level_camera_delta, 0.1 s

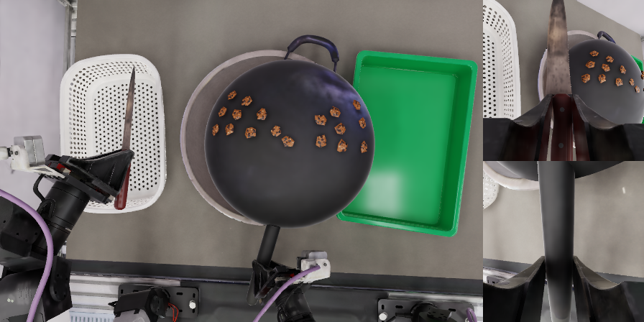R -45 764 -182, -36 59 73, 81 58 -7, 30. L -282 581 39, 32 40 86, 83 -55 -6, 23. Camera 857, -12 99 4, 99 12 0

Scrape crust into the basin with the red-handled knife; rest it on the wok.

R500500500500500500470 L591455473491507451477
